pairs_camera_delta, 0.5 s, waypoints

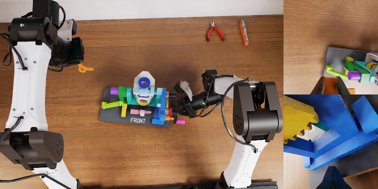R 117 64 917, -86 35 38, 22 -42 88, 0. L -197 -111 745, 21 10 97, 97 -16 -19, 13. Camera 906, 1 -36 -93

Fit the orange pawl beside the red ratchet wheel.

R: position x=+0 y=+0 z=+0 rotation rx=+0.0 ry=+0.0 rz=+0.0 | L: position x=+129 y=-6 z=-57 rotation rx=+16.5 ry=+6.6 rz=+33.5 grip=-13
